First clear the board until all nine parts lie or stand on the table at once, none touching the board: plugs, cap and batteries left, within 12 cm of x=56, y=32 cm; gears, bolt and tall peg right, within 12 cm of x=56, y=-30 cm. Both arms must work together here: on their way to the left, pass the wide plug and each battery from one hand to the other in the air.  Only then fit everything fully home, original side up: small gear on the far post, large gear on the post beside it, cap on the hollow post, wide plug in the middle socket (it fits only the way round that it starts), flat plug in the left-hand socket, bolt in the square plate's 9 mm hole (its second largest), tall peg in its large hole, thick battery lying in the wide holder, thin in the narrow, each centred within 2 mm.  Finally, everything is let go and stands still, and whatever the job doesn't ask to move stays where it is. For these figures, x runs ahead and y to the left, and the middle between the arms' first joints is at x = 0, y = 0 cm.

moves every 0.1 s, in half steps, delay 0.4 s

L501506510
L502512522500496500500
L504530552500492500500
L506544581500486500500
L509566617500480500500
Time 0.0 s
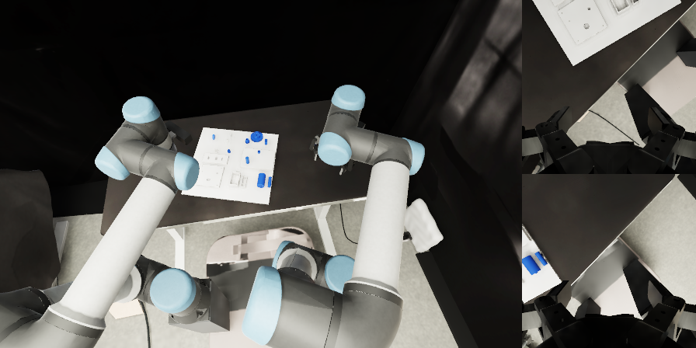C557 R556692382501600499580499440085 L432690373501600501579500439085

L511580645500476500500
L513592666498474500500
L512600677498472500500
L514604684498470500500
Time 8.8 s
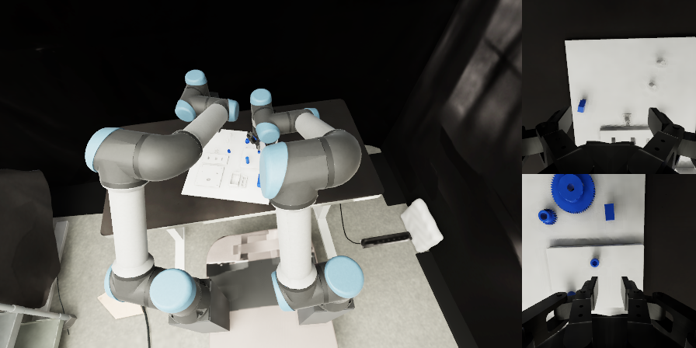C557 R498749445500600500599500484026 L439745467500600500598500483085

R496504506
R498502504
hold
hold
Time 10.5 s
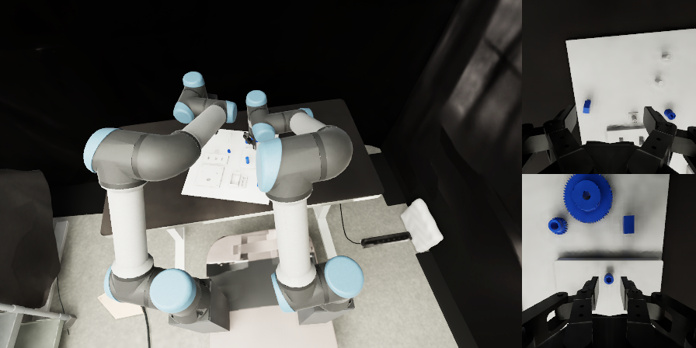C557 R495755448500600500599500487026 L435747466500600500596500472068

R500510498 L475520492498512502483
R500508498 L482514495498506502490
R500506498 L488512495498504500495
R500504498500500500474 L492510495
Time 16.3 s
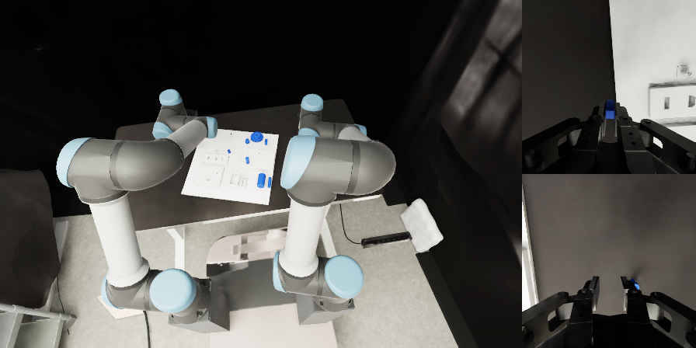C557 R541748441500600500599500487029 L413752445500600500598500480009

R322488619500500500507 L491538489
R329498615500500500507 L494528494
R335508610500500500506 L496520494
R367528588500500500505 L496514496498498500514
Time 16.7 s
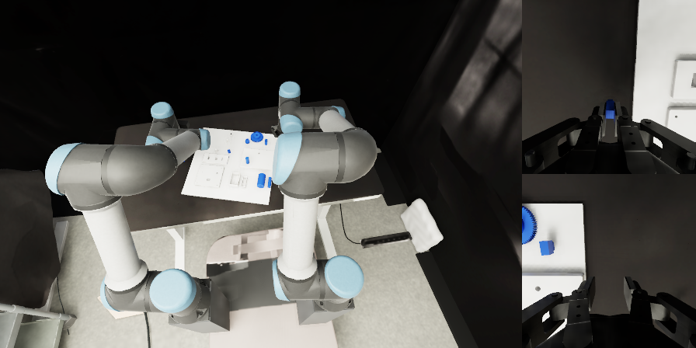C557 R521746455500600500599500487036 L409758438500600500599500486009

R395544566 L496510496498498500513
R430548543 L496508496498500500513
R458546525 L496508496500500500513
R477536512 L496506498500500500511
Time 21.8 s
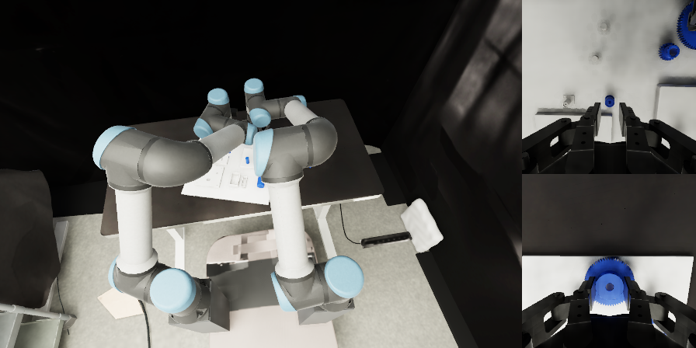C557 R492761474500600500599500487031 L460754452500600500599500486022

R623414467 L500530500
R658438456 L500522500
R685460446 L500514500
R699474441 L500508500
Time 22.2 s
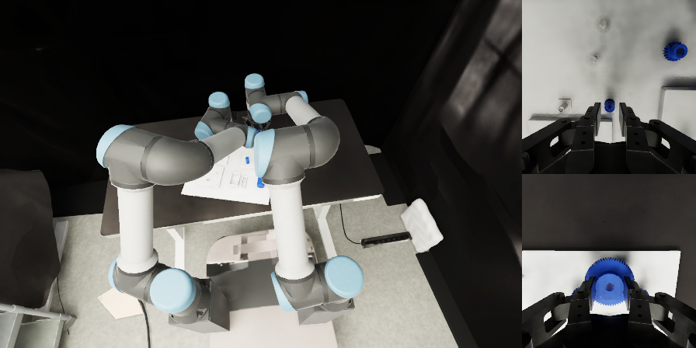C557 R495752473500600500599500487031 L460759452500600500599500486022

R707480438 L500504500
R711484438
R709494438 L500500500500500502478
R707502440 L500498500500500502478
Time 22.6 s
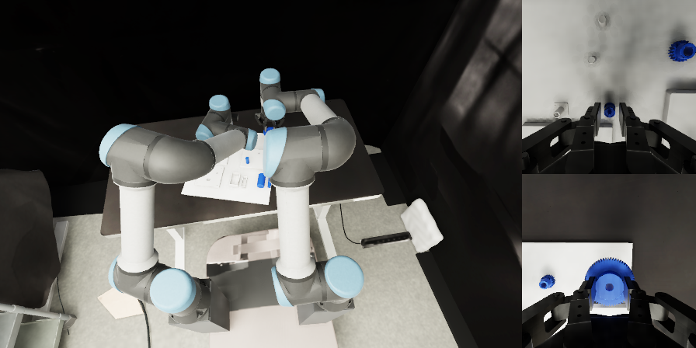C557 R514745468500600500599500487031 L460762452500600500599500486022

R675530447 L500498500500500500478
R644556457
R596578471 L500498500500500500485
R560594483 L500498500500500500488
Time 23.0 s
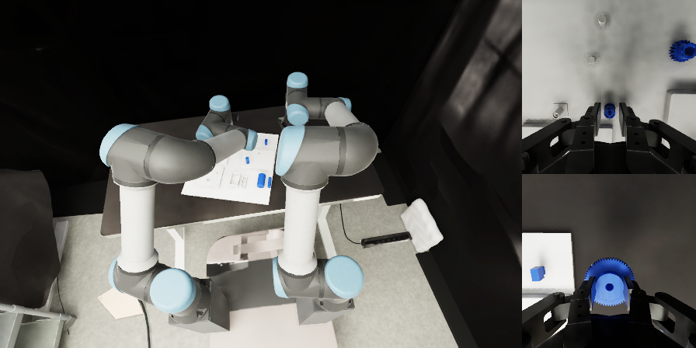C557 R540745460500600500599500487031 L460762452500600500599500486022

R533584493 L500498500500500500488
R516572497 L500498500500500500488
R508552499
R504534500
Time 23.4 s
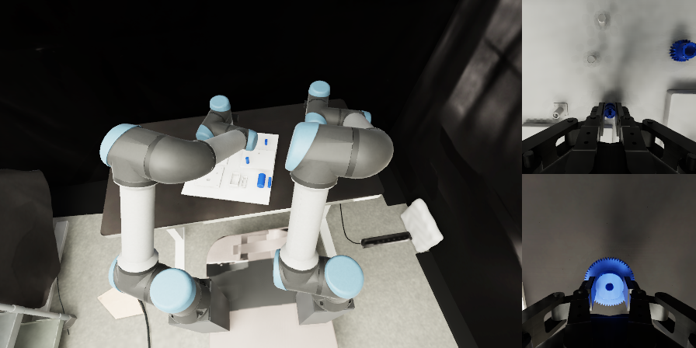C557 R556752455500600500599500487031 L460762452500600500599500486012

R502520500
R502512502
R502506502500500500514
R502502502500500500513
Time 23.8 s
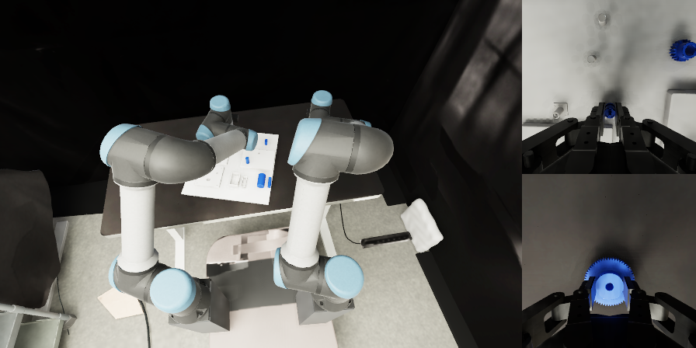C557 R557761455500600500599500487031 L460762452500600500599500486012

R502500500500500500513
R502500500500500500513
R502500500500500500513
hold
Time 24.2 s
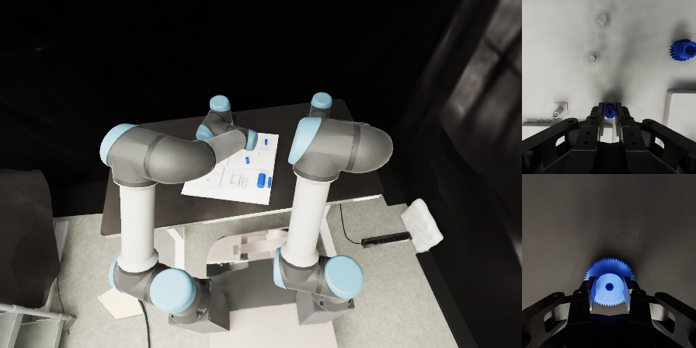C557 R557762455500600500599500487031 L460762452500600500599500486012

hold
hold
hold
hold
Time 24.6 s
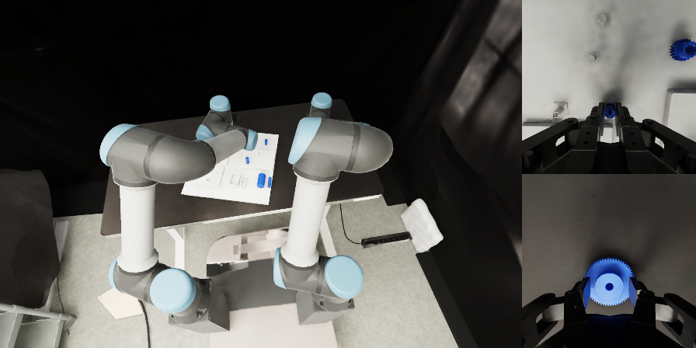C557 R558762455500600500599500487044 L460762452500600500599500486012

R500488502 L500486502
R500476502 L500474502
R490450499 L488448495
R478426496 L477426488
R439416485 L439426465
R402412476 L402432444
R362424465502500500495 L364454421
R335434459502500500495 L337472405
R317446452502500500492 L322486396
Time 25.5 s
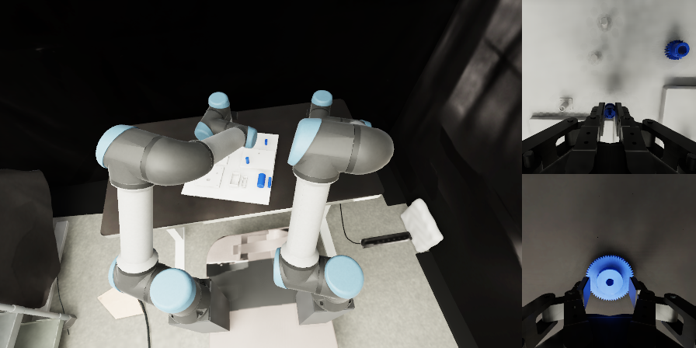C557 R556757454500600500599500487044 L459755451500600500599500486012

R307454449500500500492 L314494391
R302458445500500500493 L310500389
R300460444500500500494 L308504387
R300458444500500500494 L325524396
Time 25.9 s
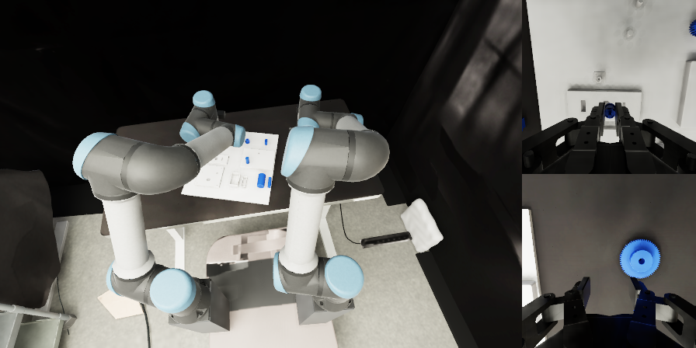C557 R540749450500600500599500487041 L443749443500600500599500486012

R300458444500500500495 L343542406
R306466447500500500494 L387566431
R311474449500500500495 L423584452
R343498458 L454580470
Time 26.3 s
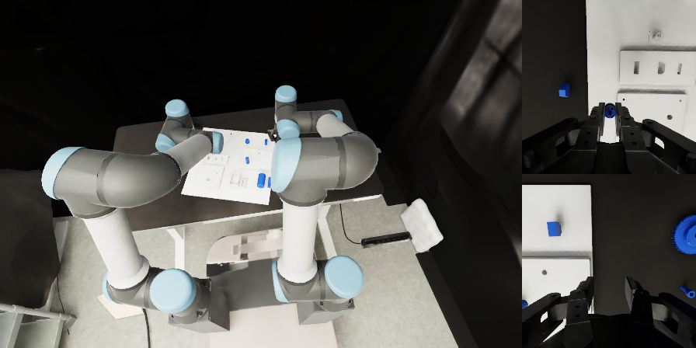C557 R516745444500600500599500487035 L420749430500600500599500486012

R374520466 L475572480
R415530477 L487556487
R447536486 L493542489
R471528492 L495530492
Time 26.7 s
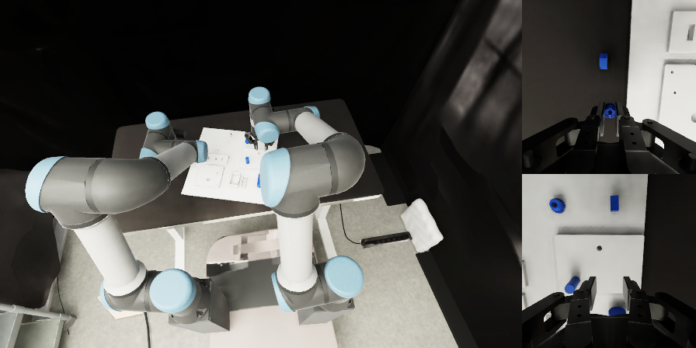C557 R493741438500600500599500487030 L407756423500600501599500486012

R484522497 L497522492
R490514497 L496516494498500500514
R494508498 L496512494498500500513
R496506498 L496510494498500500513
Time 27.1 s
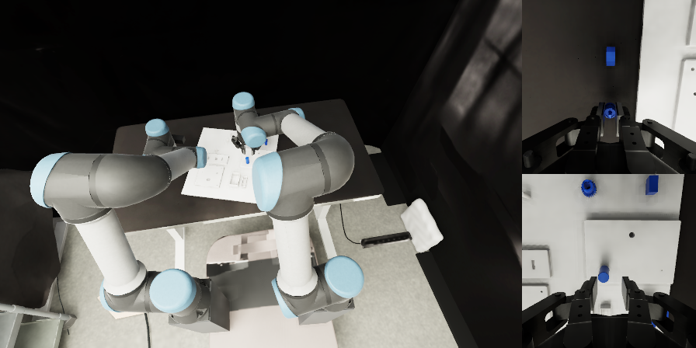C557 R484745435500600500599500487029 L406762422500600501599500486012

R496504498 L496510494498500500513
R498502498 L496508494498500500512
L498506494
L498504496
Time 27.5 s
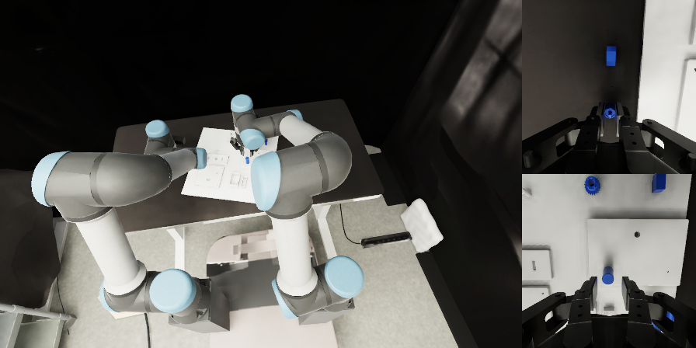C557 R483747435500600500599500487029 L406762422500600501599500486013

hold
hold
hold
hold
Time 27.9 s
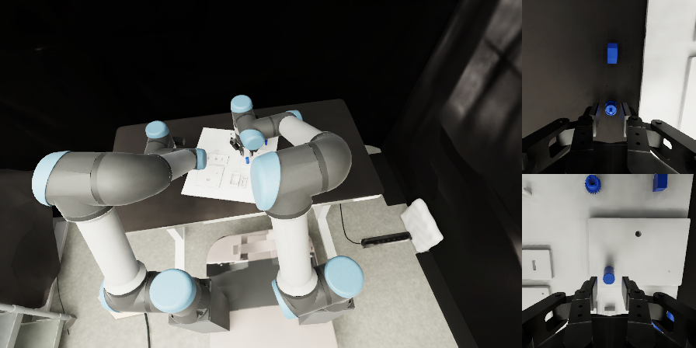C557 R483747435500600500599500487029 L406763421500600500599500486025

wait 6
R500512500
R500526500
R500546500
R498566500
R498566500
R498564500
R498550500
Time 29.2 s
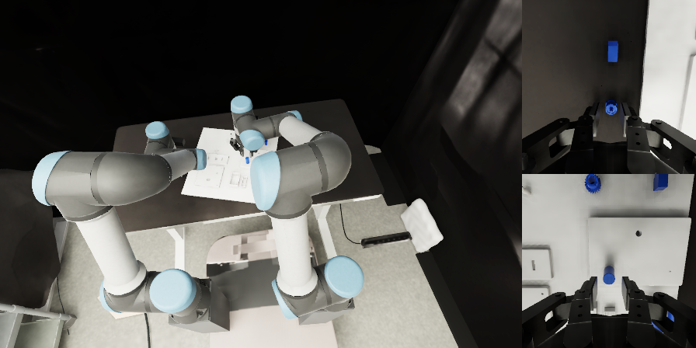C557 R483748435500600500599500487029 L406764421500600500599500486025

R498538500
R500524500
R500516498
R500510498
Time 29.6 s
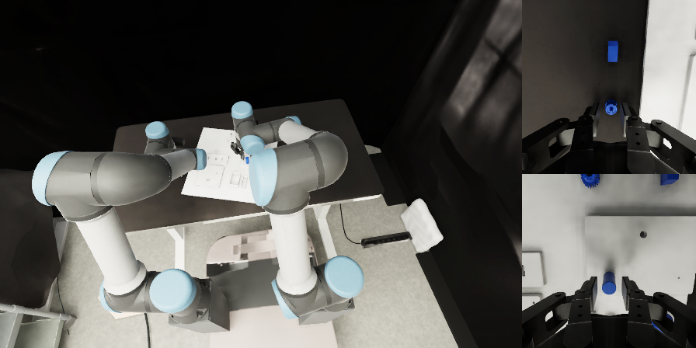C557 R483756435500600500599500487029 L406764421500600500599500486025

R500506498
R498506500500500500471
R498504500500500500471
R498504500500500500471
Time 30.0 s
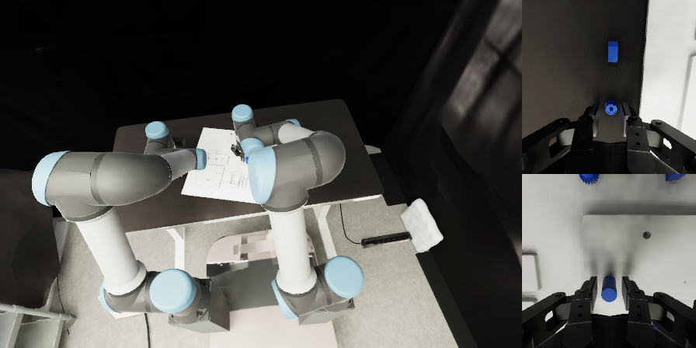C557 R483758435500600500599500487029 L406763421500600500599500486025

hold
R500500500500502500482
R500500500500500500485
R500500500500500500485
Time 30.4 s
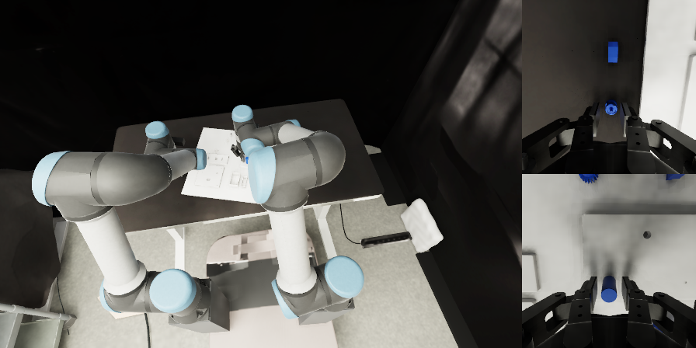C557 R483758435500600500599500487024 L406763421500600500599500486025

R500500500500500500485
R500494500
R500486500
R500476500
R500468502
R502444502
R506424500
R539416495
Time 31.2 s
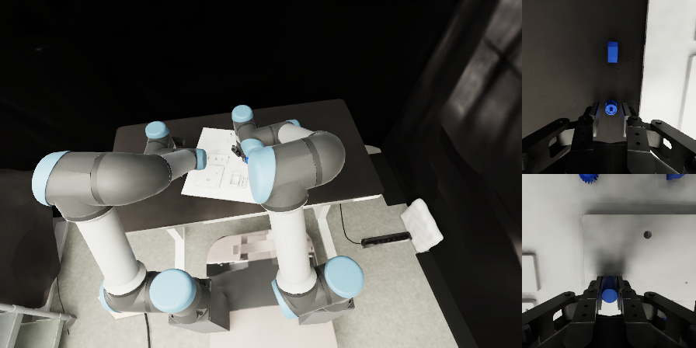C557 R483758435500600500599500487015 L406763421500600500599500486025

R571414489
R618432481
R657452472
R685472464
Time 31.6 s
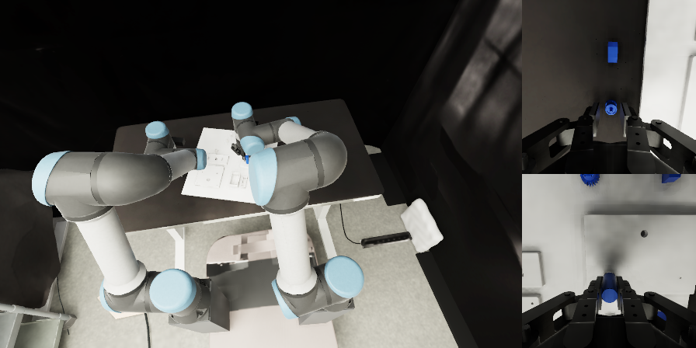C557 R483753434500600499599500487015 L406763421500600500599500486025

R702486459
R710494456
R714498456
R716502455
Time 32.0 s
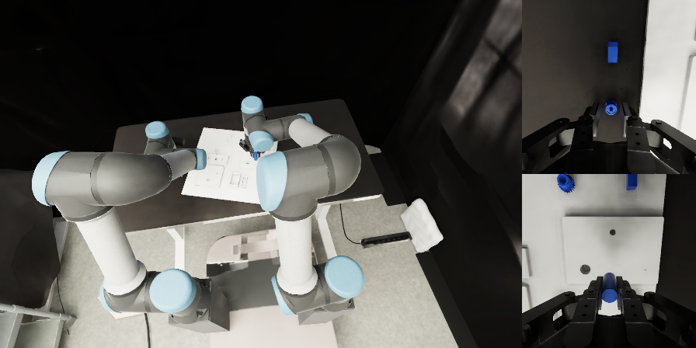C557 R498746432500600499599500487015 L406763421500600500599500486025

R716504455
R698520459
R681536462
R633558472
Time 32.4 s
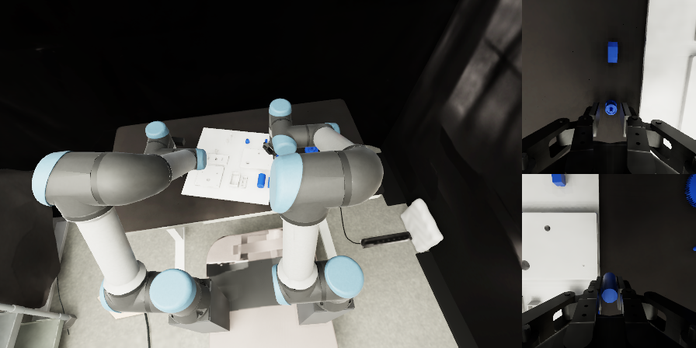C557 R523746427500600499599500487015 L406763421500600500599500486025

R592574481
R553570490
R529564494
R514546497
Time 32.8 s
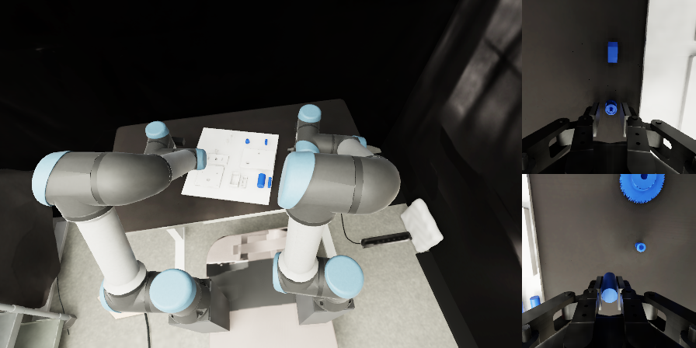C557 R544749423500600499599500487015 L406763421500600500599500486025

R508532499
R506520500
R504510500
R502504500500500500514
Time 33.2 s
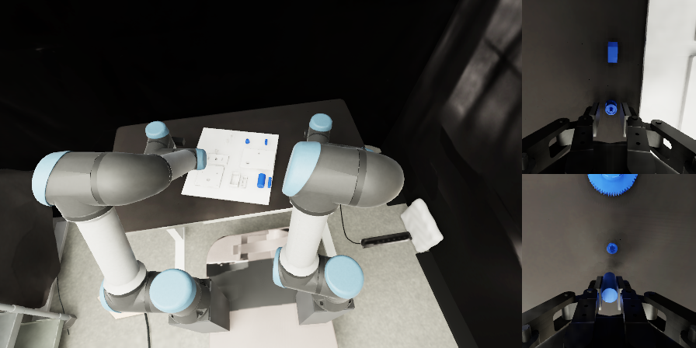C557 R552758421500600500599500487015 L406763421500600500599500486025

R502502500500500500513
R502500500500500500513
R502500500500500500513
R502500500500500500511
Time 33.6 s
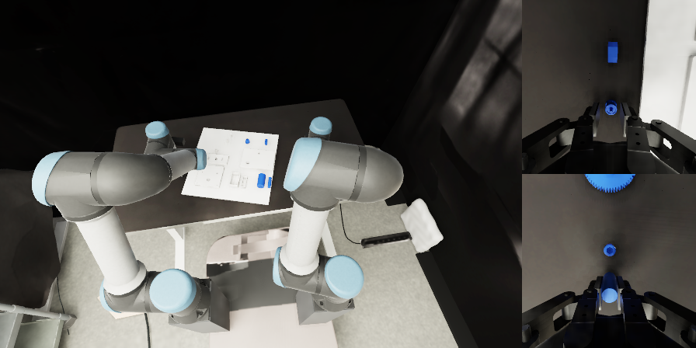C557 R553760421500600500599500487015 L406763421500600500599500486025

hold
hold
hold
hold
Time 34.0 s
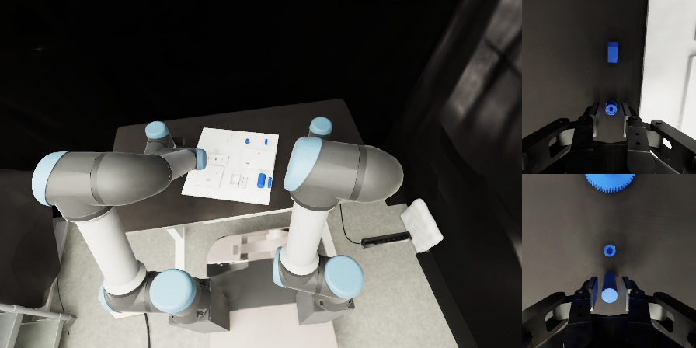C557 R553760421500600500599500487028 L406763421500600500599500486025

hold
R500486500
R500474500
R500442500
R500412502
R479400516
R460396529
R420416554
R384436575
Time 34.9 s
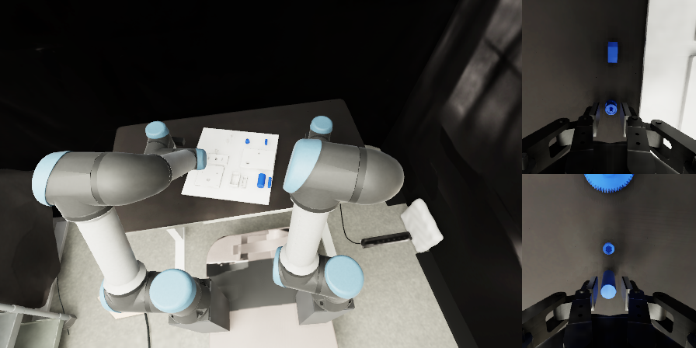C557 R553758420500600500599500487028 L406763421500600500599500486025

R354458593
R335476606
R323488611
R317494614
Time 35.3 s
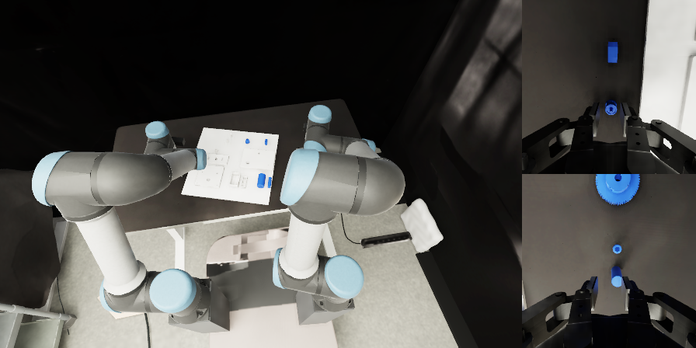C557 R547746425500600500599500487028 L406763421500600500599500486025

R314498616
R314500616
R312502616
R312502616
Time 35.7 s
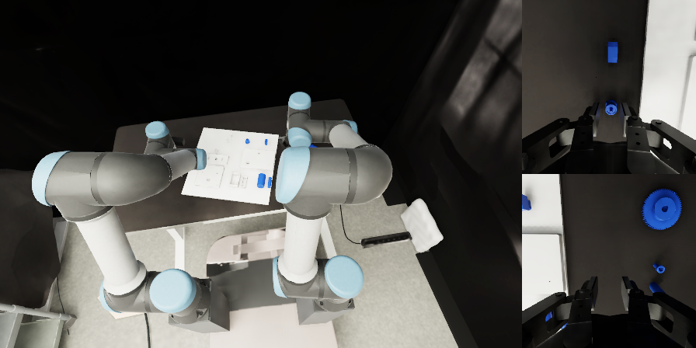C557 R531743436500600500599500487028 L406763421500600500599500486025

R317512612
R323520609
R355540587
R386556567
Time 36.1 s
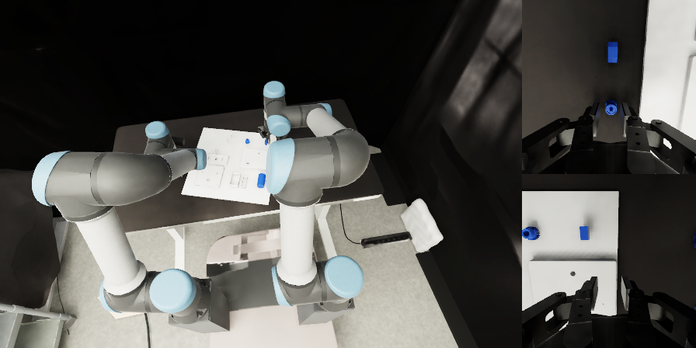C557 R506743452500600500599500487028 L406763421500600500599500486025

R427558542
R454554525
R475540512
R485528507
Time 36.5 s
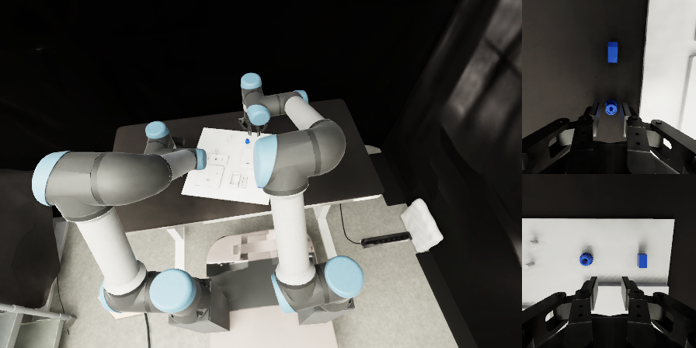C557 R487746464500600500599500487028 L406763421500600500599500486025

R492518503
R494510502
R496504502
R496502502
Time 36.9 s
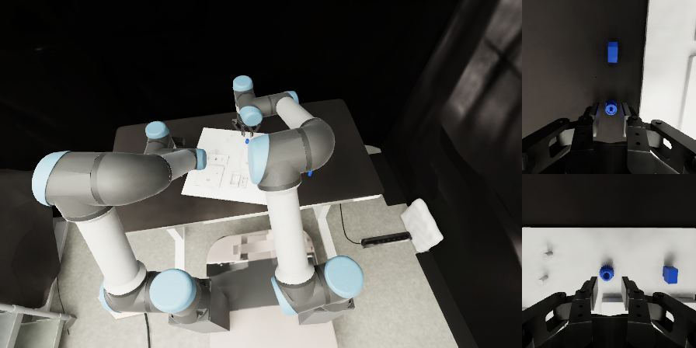C557 R482752467500600500599500487028 L406763421500600500599500486025

R496502500
R496500500
hold
hold
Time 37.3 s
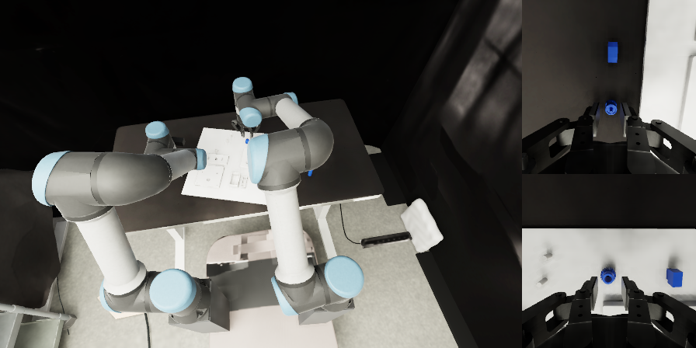C557 R481754467500600500599500487028 L406763421500600500599500486025

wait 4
R502512500
R502526498
R502536498
R502544496
R502540496
R502532496
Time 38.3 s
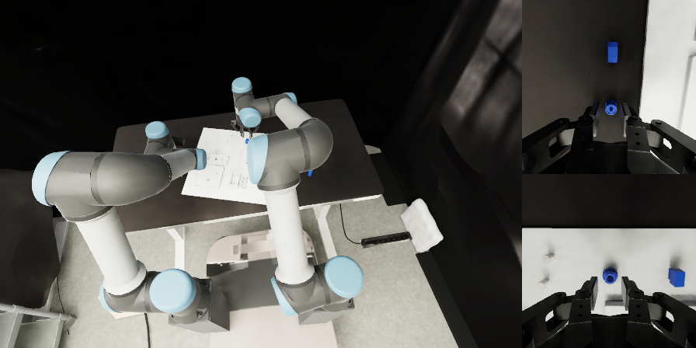C557 R481754467500600500599500487028 L406763421500600500599500486025

R502524496
R502516496
R502510496
R502508496
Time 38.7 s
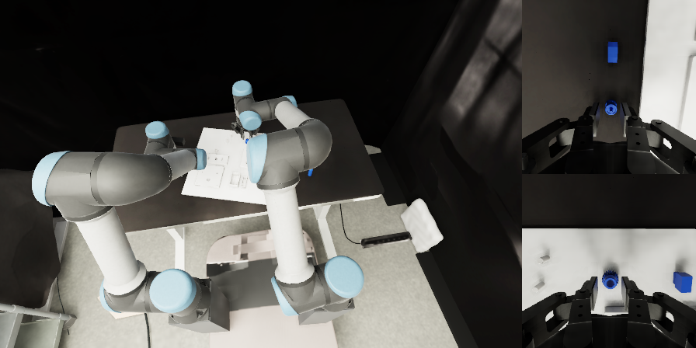C557 R481758467500600500599500487028 L406763421500600500599500486025

R502506498500500500472
R500504498500500500472
R500502498500500500472
hold
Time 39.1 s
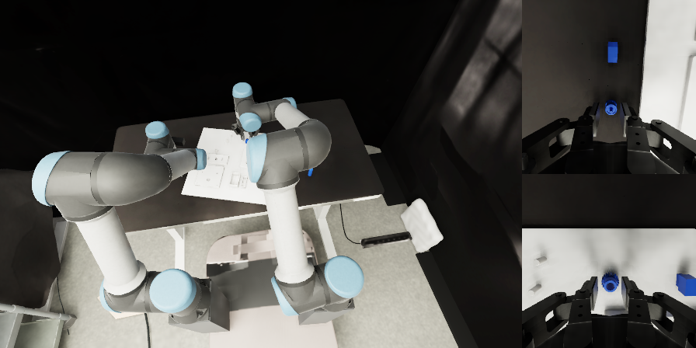C557 R481760467500600500599500487028 L406763421500600500599500486025

R500500500500500500482
R500500500500500500486
R500500500500500500486
R500500500500500500486
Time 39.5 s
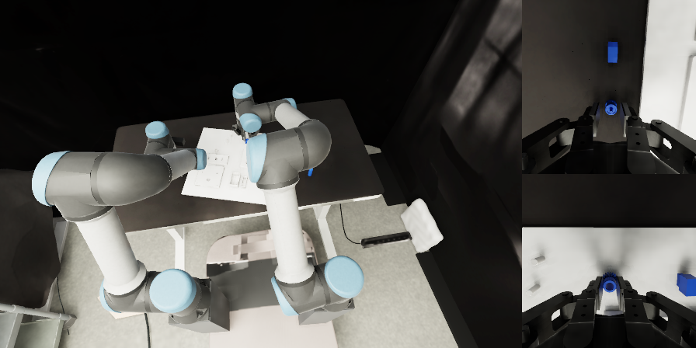C557 R481760467500600500599500487014 L406763421500600500599500486025

R500486500 L500488500
R500474498 L500474500
R504442498 L501446508502508498500
R508408497 L503420516504516494500
R539394489 L503414536509540487500
R570390479 L506416555514560479500
R615412463 L506426573518584471500
